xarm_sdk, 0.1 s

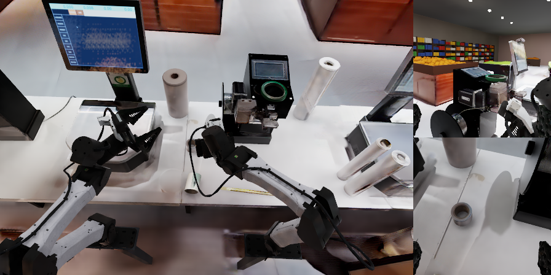R 326 -57 266, 76 22 -61, 29 -96 1, 93. L 264 130 452, 55 -78 30, -82 -58 1, 94. Camera -153 -41 1000, 55 0 -83, 5 -100 3
right.set_servo_cartesian([326.2, -57.0, 266.1, 178.9, -52.3, 17.7])
right.set_gripper_position(838)
left.set_servo_cartesian([264.0, 130.3, 452.1, 1.0, -72.6, 124.3])
left.set_gripper_position(846)

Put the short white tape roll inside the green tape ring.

right.set_servo_cartesian([347.7, -37.6, 223.0, 179.5, -54.0, 19.5])
right.set_gripper_position(850)
left.set_servo_cartesian([263.3, 131.3, 453.1, 1.1, -72.6, 124.4])
left.set_gripper_position(850)
